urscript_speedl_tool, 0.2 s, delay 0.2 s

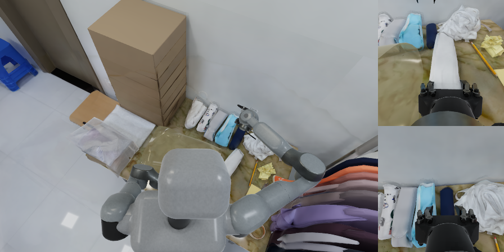R 363 1207 697, 14 91 40, 87 8 -49, 64. L 251 1326 422, 43 70 57, 80 0 -60, 65. Camera 1359, 2 87 50, 100 -2 0

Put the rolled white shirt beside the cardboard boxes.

speedl(in_tool([0.049, -0.013, -0.103, 0.03, 0.02, 0.04]), a=5) # right
rq_move(72) # right
speedl(in_tool([0.049, -0.007, -0.029, -0.01, -0.01, 0.00]), a=5) # left
rq_move(186) # left
